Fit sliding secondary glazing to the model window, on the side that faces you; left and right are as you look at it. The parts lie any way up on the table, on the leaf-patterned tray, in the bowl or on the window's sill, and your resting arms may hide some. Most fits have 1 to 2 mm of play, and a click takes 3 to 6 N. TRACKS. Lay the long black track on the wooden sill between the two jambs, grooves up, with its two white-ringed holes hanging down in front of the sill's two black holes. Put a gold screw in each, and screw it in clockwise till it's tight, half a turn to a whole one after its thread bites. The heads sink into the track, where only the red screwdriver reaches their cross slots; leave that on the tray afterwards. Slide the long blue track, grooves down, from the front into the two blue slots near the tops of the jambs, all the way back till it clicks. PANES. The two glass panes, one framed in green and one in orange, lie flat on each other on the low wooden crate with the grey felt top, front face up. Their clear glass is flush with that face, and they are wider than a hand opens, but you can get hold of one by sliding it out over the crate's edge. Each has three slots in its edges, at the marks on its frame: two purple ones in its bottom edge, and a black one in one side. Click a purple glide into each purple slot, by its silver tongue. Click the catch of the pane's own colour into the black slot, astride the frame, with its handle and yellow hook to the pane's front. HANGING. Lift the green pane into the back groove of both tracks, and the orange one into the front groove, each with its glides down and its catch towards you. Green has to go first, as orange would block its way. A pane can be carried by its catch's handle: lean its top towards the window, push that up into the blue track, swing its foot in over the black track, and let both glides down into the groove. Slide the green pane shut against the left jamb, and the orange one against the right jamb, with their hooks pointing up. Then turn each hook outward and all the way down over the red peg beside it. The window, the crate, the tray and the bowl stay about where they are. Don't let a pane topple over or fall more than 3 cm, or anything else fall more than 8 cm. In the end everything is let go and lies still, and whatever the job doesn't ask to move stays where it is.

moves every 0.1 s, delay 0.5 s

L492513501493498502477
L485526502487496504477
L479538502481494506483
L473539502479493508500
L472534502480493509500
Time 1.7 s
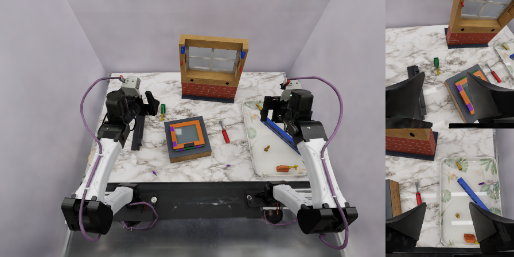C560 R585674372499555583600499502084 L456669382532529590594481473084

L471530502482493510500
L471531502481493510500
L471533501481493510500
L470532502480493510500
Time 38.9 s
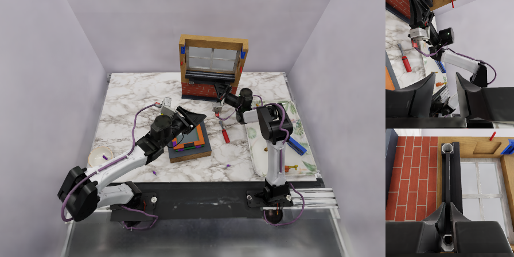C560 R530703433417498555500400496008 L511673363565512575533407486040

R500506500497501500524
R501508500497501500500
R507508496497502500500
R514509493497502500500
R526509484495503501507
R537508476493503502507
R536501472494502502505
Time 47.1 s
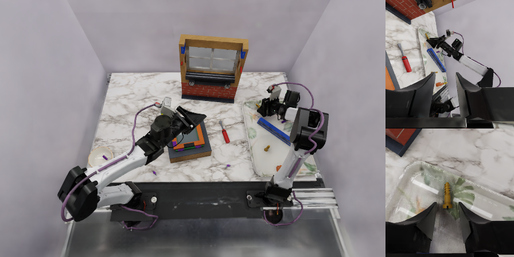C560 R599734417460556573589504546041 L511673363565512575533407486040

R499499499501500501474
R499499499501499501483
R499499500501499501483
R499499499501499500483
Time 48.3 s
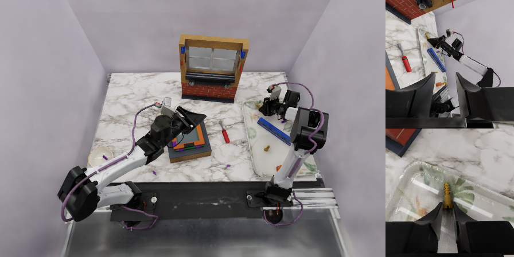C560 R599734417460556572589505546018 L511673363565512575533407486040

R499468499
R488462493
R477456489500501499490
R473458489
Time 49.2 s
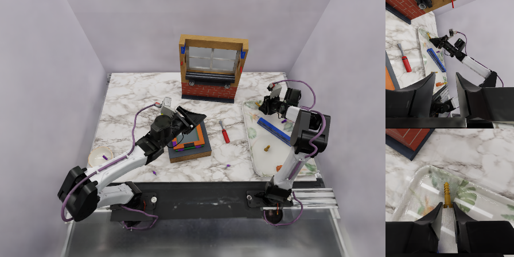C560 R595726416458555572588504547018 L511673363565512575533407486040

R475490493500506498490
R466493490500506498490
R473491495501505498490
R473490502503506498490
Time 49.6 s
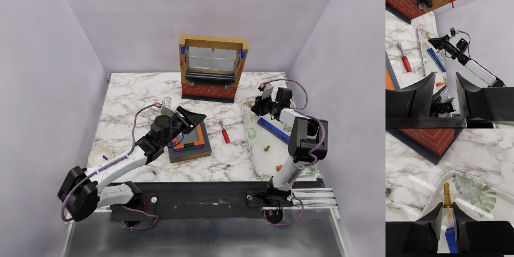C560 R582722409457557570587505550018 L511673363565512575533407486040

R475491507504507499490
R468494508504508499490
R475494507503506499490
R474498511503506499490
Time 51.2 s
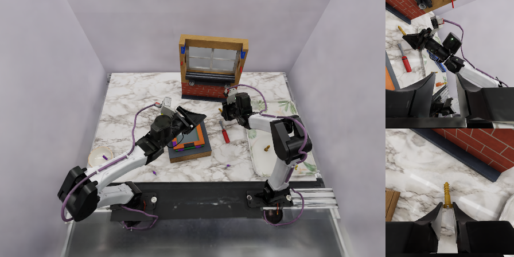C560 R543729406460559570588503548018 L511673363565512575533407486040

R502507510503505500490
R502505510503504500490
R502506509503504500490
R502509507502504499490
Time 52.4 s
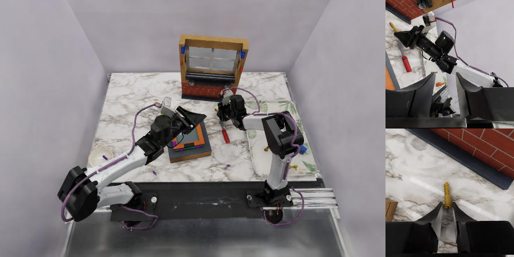C560 R539734409460556572588503547018 L511673363565512575533407486040

hold
hold
hold
hold
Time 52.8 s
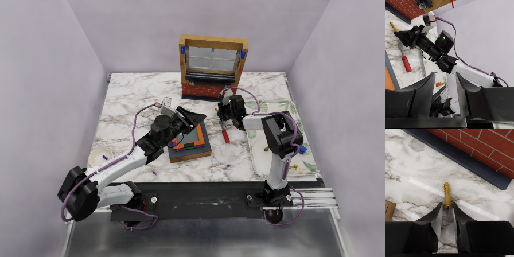C560 R539734410461556573589502545018 L511673363565512575533407486040

hold
R499500500499500500516
R499500500500500500516
R499500500500500500515
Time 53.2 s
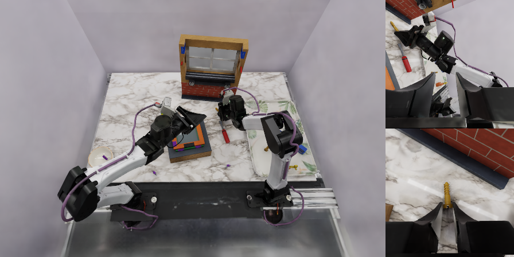C560 R540734411463556574590501544018 L511673363565512575533407486040

hold
hold
hold
hold
hold
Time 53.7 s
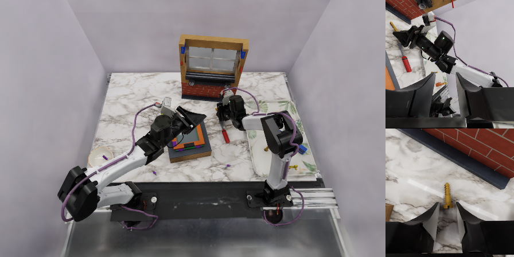C560 R540734411463556574590501544032 L511673363565512575533407486040

hold
R506494492
R511487484
R513486480503500502509
R513483481506499503509
R509482487509498505506
R507481494511498505500
R506480497510498505500
R506482498514497507500
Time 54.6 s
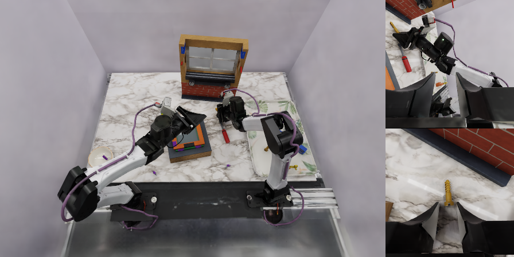C560 R541735408463556574590501544034 L511673363565512575533407486040

R505484499518496509500
R505484500519496510500
R502484503515497507500
R499485506511497505500
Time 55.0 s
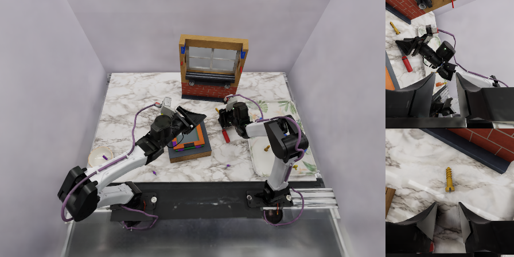C560 R543735402461553576590502544041 L511673363565512575533407486040

R498486506508498503500
R499489504505498502500
R501494502503498501500
R501497500
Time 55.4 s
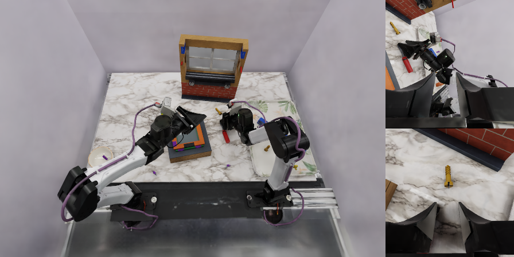C560 R545735400457541580589503546041 L511673363565512575533407486040

R501498500
hold
hold
hold
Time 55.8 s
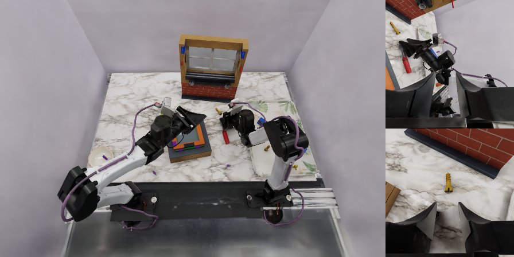C560 R544732402455534583588502547041 L511673363565512575533407486040

hold
hold
R498502506
R495504511
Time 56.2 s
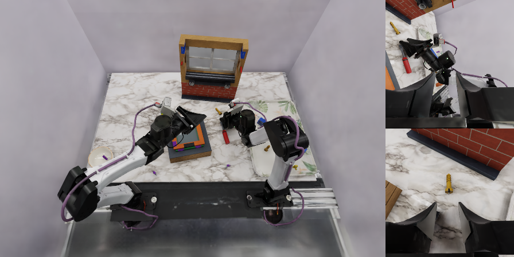C560 R544731402454533582588503548041 L511673363565512575533407486040

R493505515
R492502518502499501500
R491497517
R492496514503499501500
R492495513
R492496513
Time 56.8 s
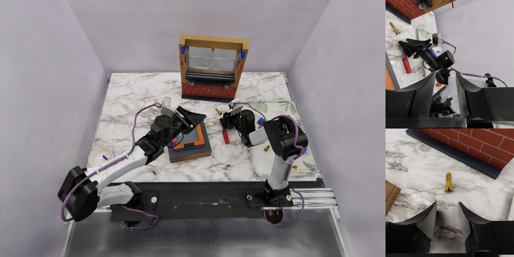C560 R544733402454534582588503548041 L511673363565512575533407486040

R491497513
R492498511
R494498508
R496498506
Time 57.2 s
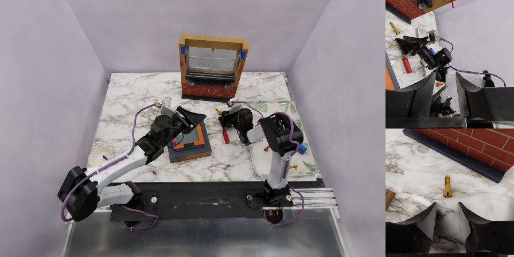C560 R543735406454534582587503549041 L511673363565512575533407486040

R496498505
R496498505
R497498504
R497498502
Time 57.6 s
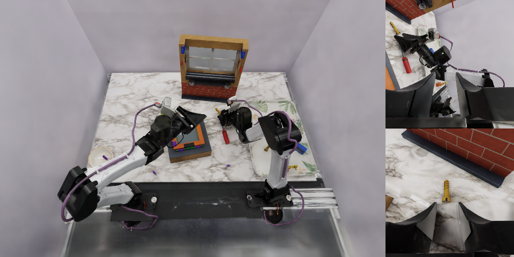C560 R542735408453533582587502549041 L511673363565512575533407486040

R498500500
hold
hold
hold
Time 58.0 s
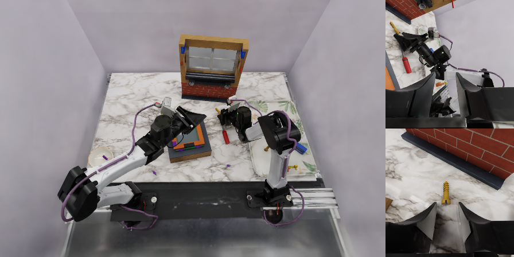C560 R542734409453532582587502549041 L511673363565512575533407486040

hold
hold
hold
R500499501500500500460
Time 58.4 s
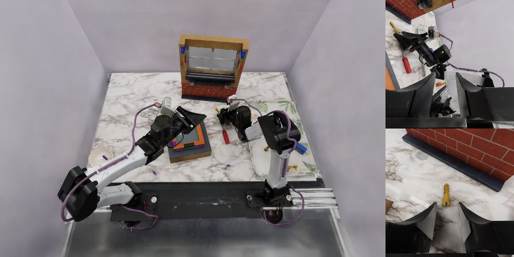C560 R541734410453532582587502549041 L511673363565512575533407486040

R500499501500500500460
R500499501500500500474
R500499500500500500484
R500499500500500500484
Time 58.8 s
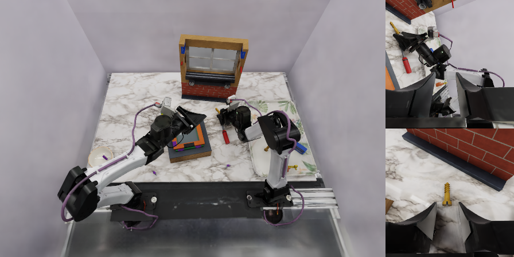C560 R541734409453532582587502549041 L511673363565512575533407486040

R500499500500500500484
hold
hold
hold
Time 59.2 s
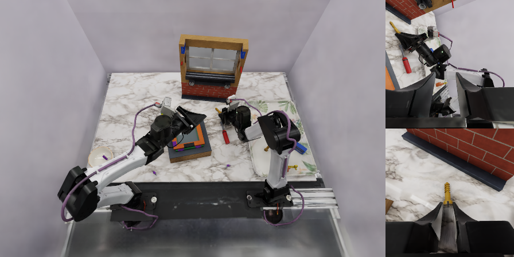C560 R541734409453533582587502549018 L511673363565512575533407486040

hold
R500484500 L499504508506501503500
R500469500500501500490 L498508516512503507500
R500468499 L499508515513503507500
R501456500503508501490 L497510519517505509500
R502453502504515501490 L498509517521507510500
R504458501503522501490 L498511521524509512500
R506460502503527502490 L498514522526509514500
R511463504504531502490 L499511520527510514500
R515466504504533502490 L499509519529511513500
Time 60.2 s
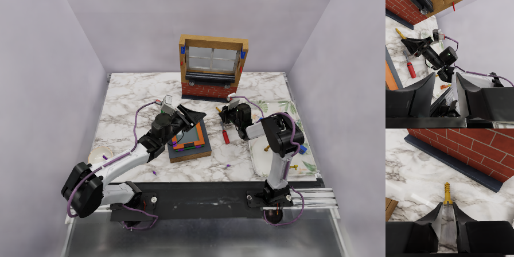C560 R541729409454534582587502549018 L511675367565510576538409480040

R517466504504534502490 L499507519529511513500
R518464503504534502490 L499506520530511513500
R520463506505534502490 L500503520531511513500
R522464508505533502490 L500499521532511513500
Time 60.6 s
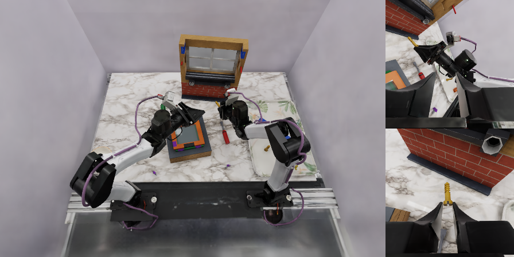C560 R539718409466531589594500535018 L510680375568505573546419463040

R527473516504526501490 L501494523533511512500
R530485522502519501490 L500493523533510512500
R526498517500512500490 L500496523532510512500
R520509510498508499490 L500499523531510513500
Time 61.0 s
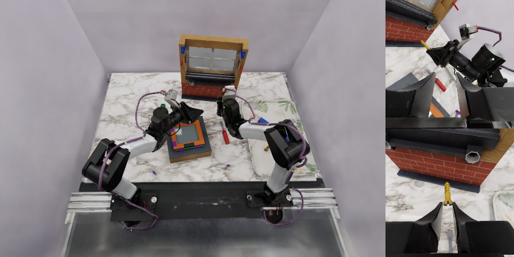C560 R539711410491529595600499510018 L509687382573501568552435445040

R514513503497505498490 L499501523531510513500
R508509501498504499490 L498502524531510513500
R507507501499503500490 L498504523530510514500
R507507501499503500490 L498505523530509514500
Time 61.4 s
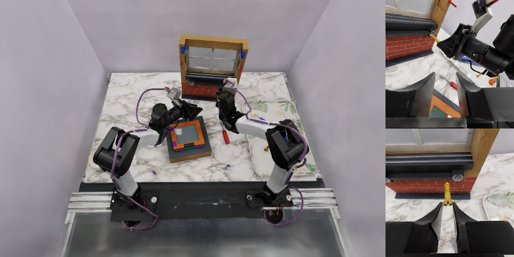C560 R541700415510523597599502490018 L509690390579495561553457427040

R506506501 L498507523529509514500
R505505501 L498508523529509514500
R504503501 L497511523528509514500
R503501501 L496511523528509514500
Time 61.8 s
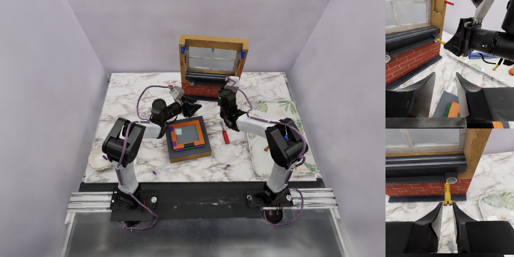C560 R544701417513524596599501487018 L509693398585491552550482415040

L496508516521507511500
L497509514518506510500
L497510513516506510500
L497512515514505510500
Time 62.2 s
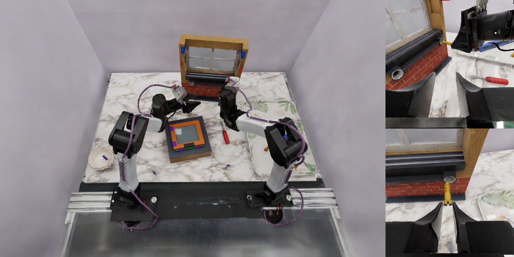C560 R545702417515525596599500485018 L509697406590491543544510411040

L496513512509504508500
L495514510507503507500
L496513508506503506500
L496512510506503506500
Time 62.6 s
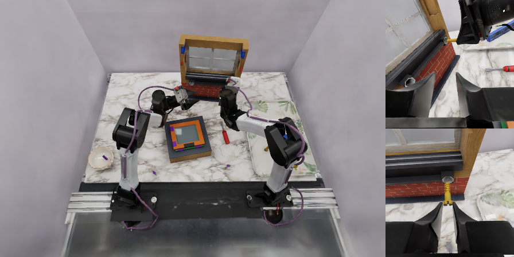C560 R546702417516525596599500484018 L508698411593491534535533413040

L495512510506503506500
L495512511506502506500
L495512510505502506500
L496512507503502505500
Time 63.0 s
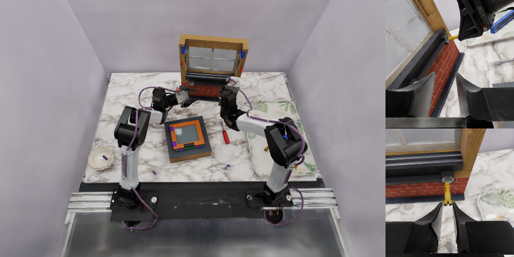C560 R546702417516525596599500484018 L508700414595493530530546416040

L496510505501501504500
L496509503
L495508503
L496507503
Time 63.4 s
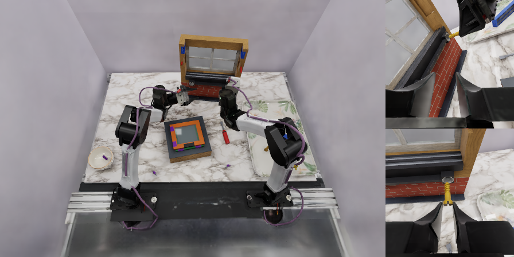C560 R546702417516525596599500484018 L508701417596495527526554420040

L496507502
L496506502
L497505501
L499503501
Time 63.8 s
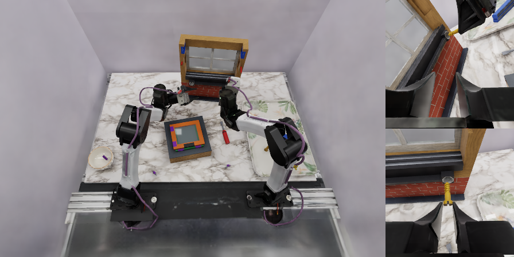C560 R546702417516525596599500484018 L508702418596496526524558422040

hold
hold
hold
hold
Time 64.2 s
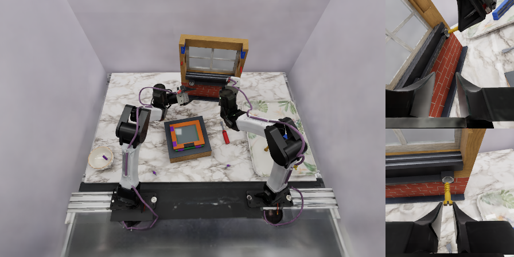C560 R546702417516525596599500484018 L507703418596498527523557421040

R500500501
R501500502
R502500503
R502500504
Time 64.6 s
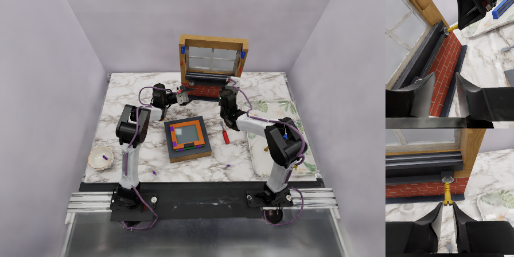C560 R546702417516525596599500484018 L507704418596498526523556421040

R502500505
R502500505
R501500505
R500499504
R499498504
R499497503
R499497503
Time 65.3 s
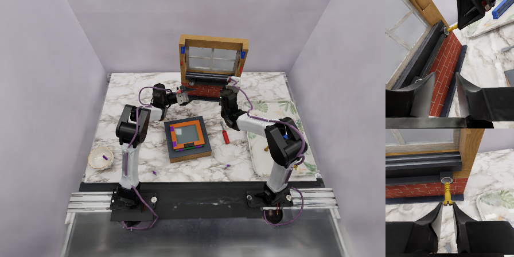C560 R547702418516525596599501484018 L507704418596498526523556421040

R499497503
R499498502
hold
hold
hold
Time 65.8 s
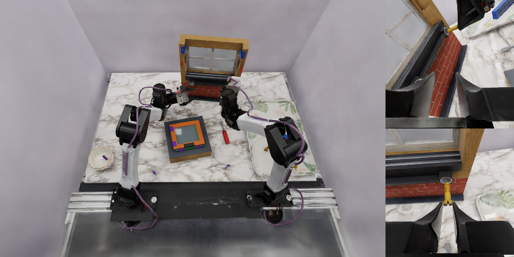C560 R547703418516525595599501484018 L507704418596498526523556421040

hold
R500499502
R501499504
R501499505
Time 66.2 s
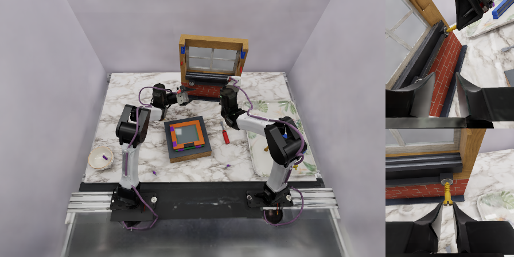C560 R547703419515525596599501484018 L507704418596498526523556421040

R501499505
R500500505
R500500505
R500500505
R501500505
R500499505
R500499505
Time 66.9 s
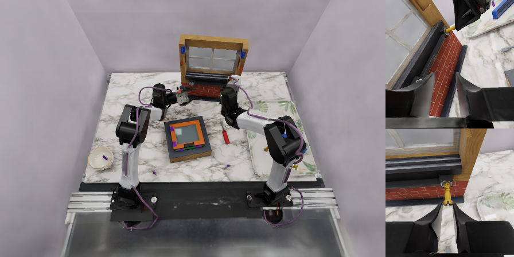C560 R547702420516525596599501484018 L507704418596498526523556421040

R500500505
R500501505
R501502505
R501502504
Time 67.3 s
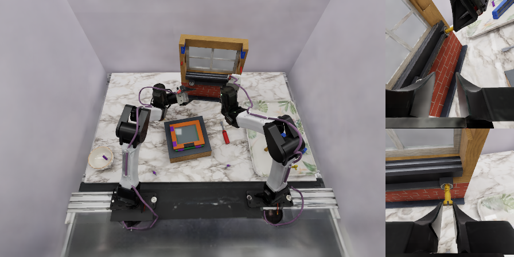C560 R547702422516525596599501484018 L507704418596498526523556421040

R501502504
R501502505
R500500500
R500500500
